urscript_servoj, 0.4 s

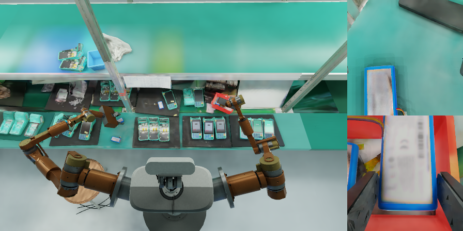R joints 132 -72 -100 -90 9 102 48, 606 -404 99, 50 -26 -83, -45 -89 0, 36. L joints 57 38 -40 -100 -81 44 24, 490 397 69, 24 -53 -81, -90 -44 2, 76. Camera -137 -21 1327, 46 2 -89, 1 -100 -1
servoj([2.3046, -1.2573, -1.7479, -1.5735, 0.1654, 1.7734, 0.8392]) # right
rq_move(145) # right
servoj([0.9974, 0.6640, -0.7034, -1.7435, -1.4095, 0.7599, 0.4140]) # left
rq_move(25) # left

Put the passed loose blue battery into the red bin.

rq_move(177) # right
servoj([1.0806, 0.5906, -0.7265, -1.7287, -1.4230, 0.6912, 0.4159]) # left
rq_move(24) # left
